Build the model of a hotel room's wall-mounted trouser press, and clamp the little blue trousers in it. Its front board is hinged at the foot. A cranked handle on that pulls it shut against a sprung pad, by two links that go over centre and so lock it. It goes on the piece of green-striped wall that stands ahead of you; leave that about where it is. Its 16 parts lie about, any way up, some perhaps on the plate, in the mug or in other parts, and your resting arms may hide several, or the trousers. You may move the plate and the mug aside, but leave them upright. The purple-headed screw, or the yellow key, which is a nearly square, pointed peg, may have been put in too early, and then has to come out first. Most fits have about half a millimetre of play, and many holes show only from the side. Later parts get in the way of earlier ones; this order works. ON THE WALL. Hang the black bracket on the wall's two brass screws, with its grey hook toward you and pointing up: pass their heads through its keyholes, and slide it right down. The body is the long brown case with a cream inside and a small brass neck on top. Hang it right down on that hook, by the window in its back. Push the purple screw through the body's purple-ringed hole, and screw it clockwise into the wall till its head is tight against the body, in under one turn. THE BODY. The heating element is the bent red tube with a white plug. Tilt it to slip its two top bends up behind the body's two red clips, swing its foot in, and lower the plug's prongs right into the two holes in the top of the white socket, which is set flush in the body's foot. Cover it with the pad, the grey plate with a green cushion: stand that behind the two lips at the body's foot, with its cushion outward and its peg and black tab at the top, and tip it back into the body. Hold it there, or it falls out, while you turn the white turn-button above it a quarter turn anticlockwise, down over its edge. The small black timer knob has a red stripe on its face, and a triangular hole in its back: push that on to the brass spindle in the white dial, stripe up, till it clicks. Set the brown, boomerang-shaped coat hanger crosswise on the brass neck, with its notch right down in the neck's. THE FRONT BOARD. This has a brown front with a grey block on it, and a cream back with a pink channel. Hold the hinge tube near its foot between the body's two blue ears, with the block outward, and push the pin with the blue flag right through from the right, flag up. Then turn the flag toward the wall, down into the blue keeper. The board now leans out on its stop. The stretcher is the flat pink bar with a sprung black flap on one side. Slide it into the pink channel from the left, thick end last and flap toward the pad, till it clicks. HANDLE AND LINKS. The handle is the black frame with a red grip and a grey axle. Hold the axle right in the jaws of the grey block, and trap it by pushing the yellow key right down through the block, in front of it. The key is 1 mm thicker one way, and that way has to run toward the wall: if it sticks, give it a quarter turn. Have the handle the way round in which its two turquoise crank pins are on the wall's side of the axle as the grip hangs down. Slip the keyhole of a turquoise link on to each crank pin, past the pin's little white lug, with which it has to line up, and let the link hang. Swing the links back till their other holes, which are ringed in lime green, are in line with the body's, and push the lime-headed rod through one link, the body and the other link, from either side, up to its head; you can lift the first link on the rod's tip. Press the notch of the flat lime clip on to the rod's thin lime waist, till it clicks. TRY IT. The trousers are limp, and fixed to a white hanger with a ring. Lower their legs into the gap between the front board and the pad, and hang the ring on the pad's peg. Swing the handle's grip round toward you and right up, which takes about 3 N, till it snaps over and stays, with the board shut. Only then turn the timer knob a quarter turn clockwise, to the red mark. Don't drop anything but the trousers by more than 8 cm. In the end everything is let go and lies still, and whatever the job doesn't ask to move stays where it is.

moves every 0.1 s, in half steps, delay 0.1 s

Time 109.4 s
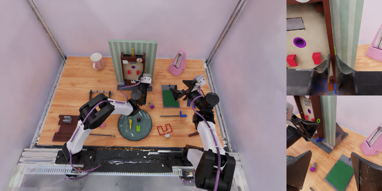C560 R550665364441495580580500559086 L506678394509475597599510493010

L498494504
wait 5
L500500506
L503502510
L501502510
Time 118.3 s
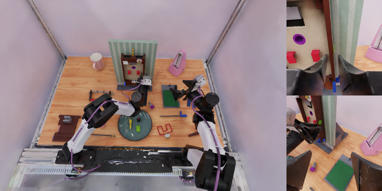C560 R550665364441496580580500559086 L507682395508472596600507494024

R459568478471508482500 L494492458
R452580473465510476500 L489490451
R473570482469512480500 L495478456500498498500
R481580481463516476464 L473464453498502502500
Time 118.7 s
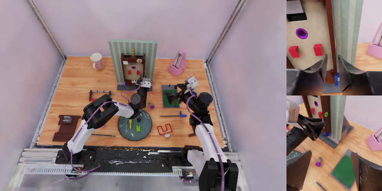C560 R542672361440508579580500561086 L506684392508473596599509494024

R481580479460518474464 L447460451494506508500
R483558481471514478473 L448468461494504508500
R485542483475512479500 L450464461495510510500
R493534488479516479500 L448474463491514515500
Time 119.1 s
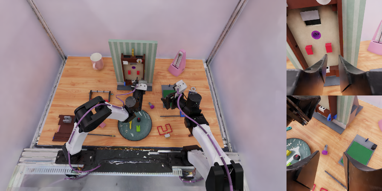C560 R537684356444529577582504558051 L500678385510474596599511493024

R483534487479514479500 L431498456483516525500
R483524489485510483500 L448496469487512517500
R486534493483512483500 L448490473487514513500
R486540497481514483500 L446502473483516513500
